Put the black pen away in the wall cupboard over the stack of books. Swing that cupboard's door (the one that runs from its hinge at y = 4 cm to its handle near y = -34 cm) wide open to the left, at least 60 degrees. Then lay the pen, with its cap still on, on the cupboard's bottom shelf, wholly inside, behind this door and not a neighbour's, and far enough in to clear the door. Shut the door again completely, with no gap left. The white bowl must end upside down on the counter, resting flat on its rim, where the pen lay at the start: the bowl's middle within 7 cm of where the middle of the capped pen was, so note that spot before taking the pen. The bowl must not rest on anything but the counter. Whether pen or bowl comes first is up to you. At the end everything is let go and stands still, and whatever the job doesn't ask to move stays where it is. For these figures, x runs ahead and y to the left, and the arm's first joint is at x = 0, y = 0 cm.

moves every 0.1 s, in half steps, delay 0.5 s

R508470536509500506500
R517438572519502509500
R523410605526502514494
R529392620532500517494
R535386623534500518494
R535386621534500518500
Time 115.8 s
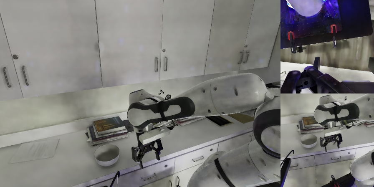C521 R513645399518595476412505452087e588548337

R535388621534500518495
R533390623532498517500
R533392623532498515495
R532392625532498515500
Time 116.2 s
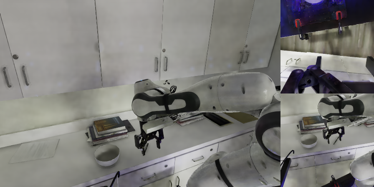C521 R516631416510599490411505455080e590550334

R532392625532498513495
R532392625532500513500
R532392627532500513495
R532394629530500513500
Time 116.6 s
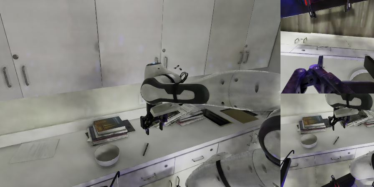C521 R520617431502600505410504456075e591551331

R531394631530498513500
R531394631531498511500
R531396633531498511495
R529396632531500511495
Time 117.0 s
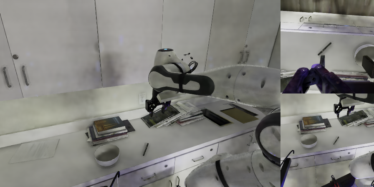C521 R525599451492597523409503458068e591551332

R531396633531500511493
R531394635531500509500
R531394635531500509495
R529394634531500511500
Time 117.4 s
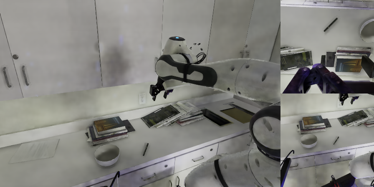C521 R529583468484591539409501459064e589549336

R525394634529500511500
R521394633528498513500
R519394635528498513495
R517392634530498513495
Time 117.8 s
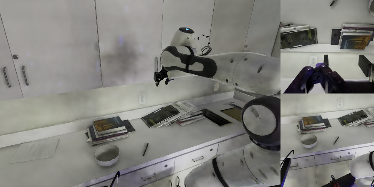C521 R533569484479583552408501460058e588547341

R517392634530498513493
R517392634530498513500
R510422601521498507500
R501452567514498502500
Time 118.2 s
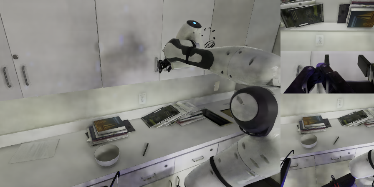C521 R538554501474572564407500462055e585545349

R492476537508496499500
R491486521504496499500
R494490513
R496492512
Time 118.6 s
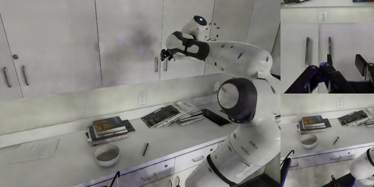C521 R542539518469560574407498463047e582543358

R496496510
R497500508
R497502504
hold
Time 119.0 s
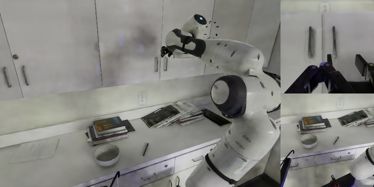C521 R542537521469558575407498463047e580543363

hold
hold
hold
R493518519
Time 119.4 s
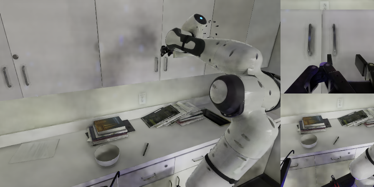C521 R541536523468558575408499461047e580543364

R485538542
R481548556
R475556569
R474558575
R477550569
R478550571
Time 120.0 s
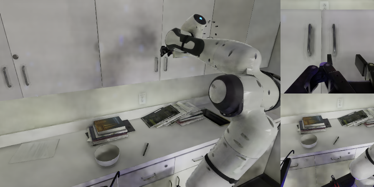C521 R541538524467558575408499461047e578542366

R478550573
R479546569
R482538560
R485530552
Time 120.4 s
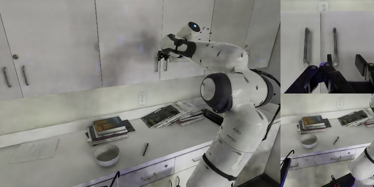C521 R537547534467558574408498461047e574543372

R490518539
R495510530
R499504518502502498460
R502500512502502498460
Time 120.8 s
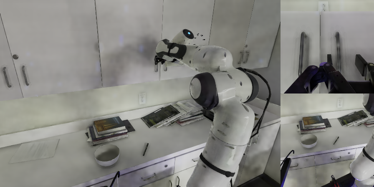C521 R533555543467558574408498461047e568544380

R510500491502504500460
R517500472500506500466
R524502441498510500476
R529506411496514501486
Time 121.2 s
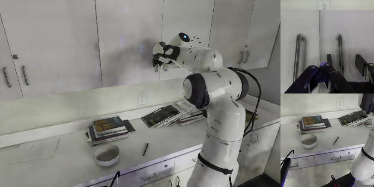C521 R531558547468558575408499461039e565545384

R526506401496514501491
R525506386495512503491
R524506376497512504491
R521506370497514504491
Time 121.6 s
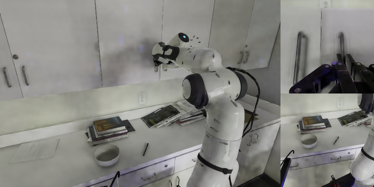C521 R533557546471558576407501463009e567544382

R516506365497514504491
R512506362498514502491
R508506362498514502491
R503506361498516502491
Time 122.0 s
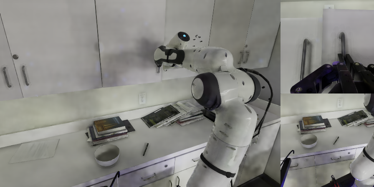C521 R536557535476560577405501470009e573543372

R497506360496516501491
R492506361496516499491
R486506362496516499491
R482506363496516499491
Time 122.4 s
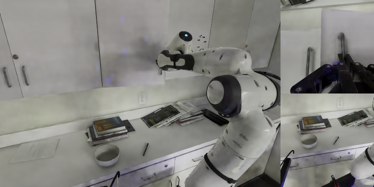C521 R538557522481560578403500476009e578543361

R478506365496516499491
R471506368498518500491
R467506369498518498491
R464506373500518498491
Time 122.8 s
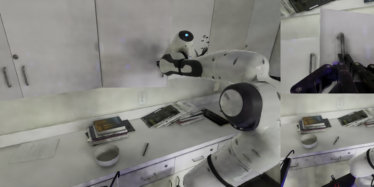C521 R538557507486561578402499482009e581544347

R457506377500518498491
R455506381500518498491
R452506387500518498491
R447506390500518498491
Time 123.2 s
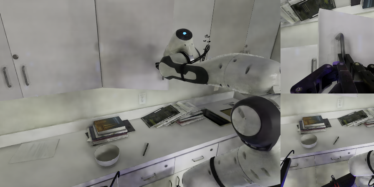C521 R535557492491563577401499490009e582548335

R444506396502518498491
R441506399502518500491
R439506405502518500491
R434506408502518500491
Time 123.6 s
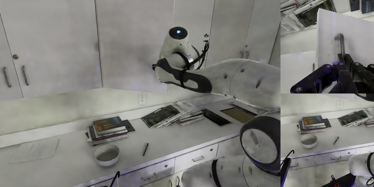C521 R531557476497565576400499497009e582553324

R433506412500520500491
R431506416500520500491
R428506421498520502491
R427506425498520502491
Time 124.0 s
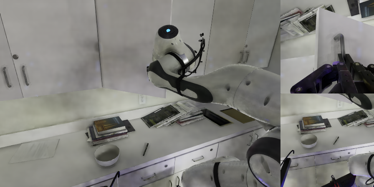C521 R522557460503566575400500505009e581557316

R426506431498520502491
R424506435498522502491
R423506439498522500491
R420506442496524499491
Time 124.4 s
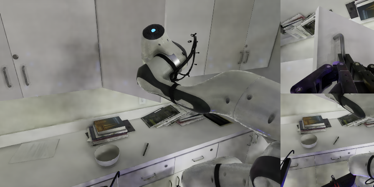C521 R513557447508566574401500511009e578560312

R418506446496524499491
R417508448496524501491
R418508454496522501491
R423508461496522501491
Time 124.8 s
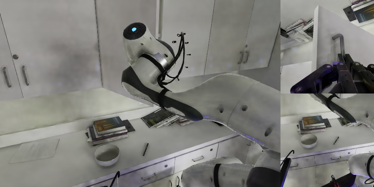C521 R503557438512567574401499517009e574560311

R432508469496520501491
R443508477496518501491
R454508482496516501491
R469508491496514501491
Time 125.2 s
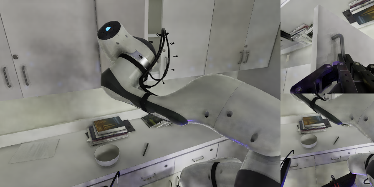C521 R490557428518567572403499525009e567559313

R475508494496514499491
R478508496498512500491
R478508496498512500491
R478508498500512500491
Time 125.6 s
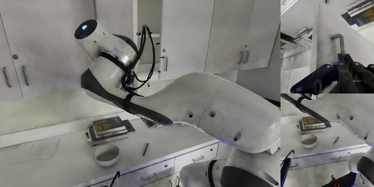C521 R482557424521568570404499529009e561557316

R478508498500512500491
R478508498500512500491
R480508499500512500491
R486508502500512500491
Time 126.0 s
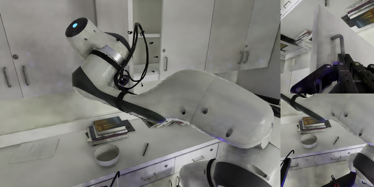C521 R479557422522569569405500531009e558556317

R489508502500510500491
R493508505500510500491
R497508506500508500491
R497508506500508500491
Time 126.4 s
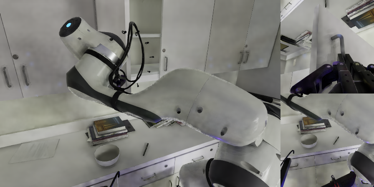C521 R477557421523569568405500532009e557556319

R497508506500510500491
R499508506500508500491
R501508508500508500491
R505508509
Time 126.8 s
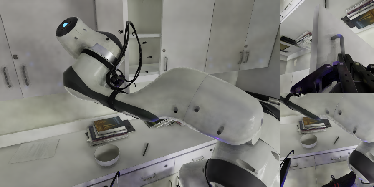C521 R475557421523570568405500533009e555555319

R507508509
R507508509
R507508509
R507508509500504502517
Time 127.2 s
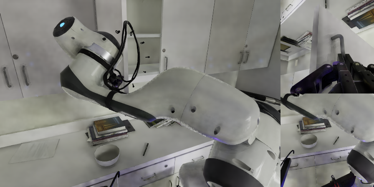C521 R475557420525569568406500534009e554555320

R507508509500504502517
R507508509500504500517
R505504505500502500507
hold
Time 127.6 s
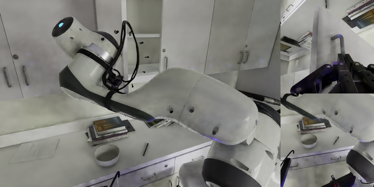C521 R475557420525569567406500535009e554555320

R503498494
R503498494
R503498494
R503498494
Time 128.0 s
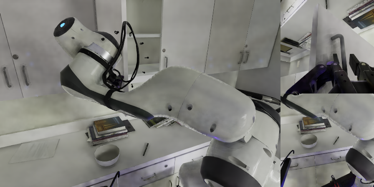C521 R475558422526571566407500536026e553555320

R503498496
R502500498
R497500471496500501504
R489500442491500505500
R484500414485500506500
R485496429487500506500
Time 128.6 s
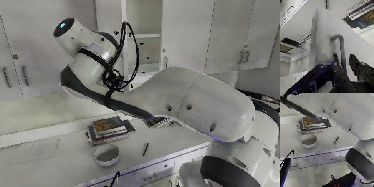C521 R475558422526570567407500536026e553555320

R500504427481496507505
R516514428474494508505
R523518431470494509500
R547526451470490509500
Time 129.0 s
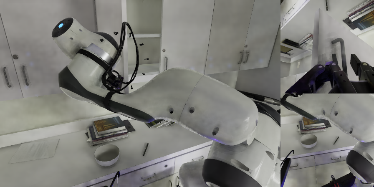C521 R474559414525572564407500536030e555556319

R565536472468486507500
R583548487468482507500
R589556498469480505506
R589560502471480505506
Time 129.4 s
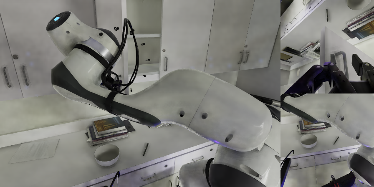C521 R475561404520580557406499534036e559556317

R584562508472480508500
R558546507481482505500
R550550516483484505500
R549556522485486506500
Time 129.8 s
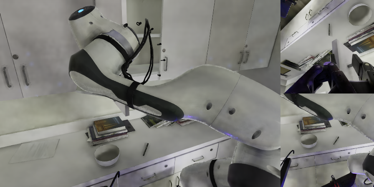C521 R484565401515587547405500530037e568557316

R554564529483486507500
R541550525487488508500
R538552530487488508507
R535558536487490506507
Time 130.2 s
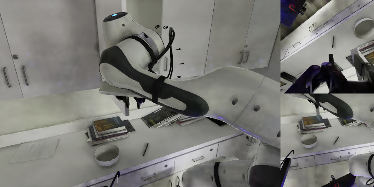C521 R496572402510593536403501524042e577558314

R537566545487492506505
R524552536489492504500
R524554540491492505500
R523556544491494505500
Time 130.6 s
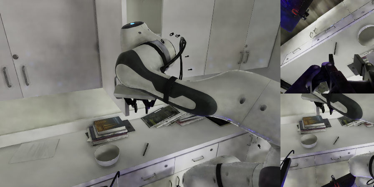C521 R504580406507596529402501522044e581560313

R528566551489494504500
R520550540491494505500
R521552546491496505506
R522556552491496505506
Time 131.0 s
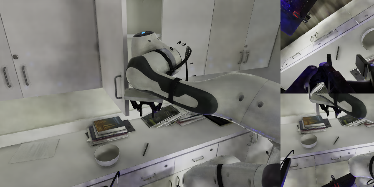C521 R510588412506597523402501521049e583560313

R526564561489496502500
R520550550491496503500
R520554554492496501500
R519556560494496501500
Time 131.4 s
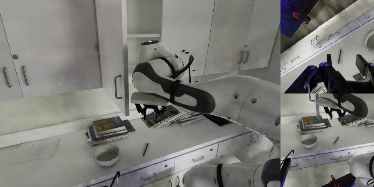C521 R514596417504598518402500522050e584559314

R522566566492496501500
R517552556494496499500
R517554557494496499505
R516556563494496499505
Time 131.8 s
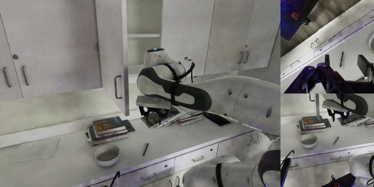C521 R518606424502599513403499523055e583557317

R519566572494498499500
R517552559494496499500
R512556561494496497500
R510560564496496497500
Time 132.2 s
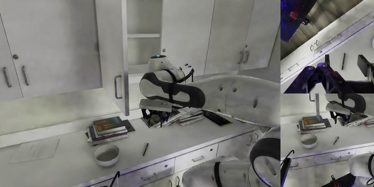C521 R521614431501600509403499524058e581554321

R508568572496496497500
R509554558496496497500
R506558562496496497505
R501562567496496497505
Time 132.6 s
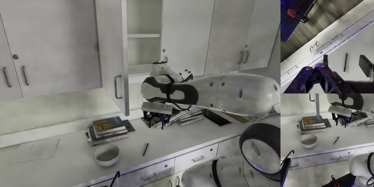C521 R523622439500600506403498525060e578550328

R500568575
R500556561496496497500
R498558562496496497500
R493558568
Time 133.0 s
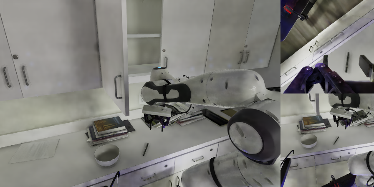C521 R524630445500600504403499526061e576547334

R489564577
R491550565496494497500
R489556569496496497505
R488558575496496497505
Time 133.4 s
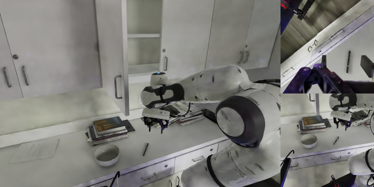C521 R524639453500600503404499527065e572544345

R484566583
R487554567
R487560569
R484562572
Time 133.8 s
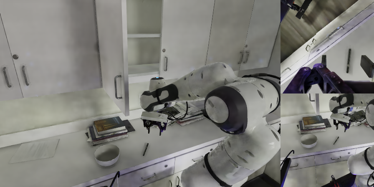C521 R522647461499600502404499528068e568542355

R483570580498498498500
R485556564
R485562568
R484566572
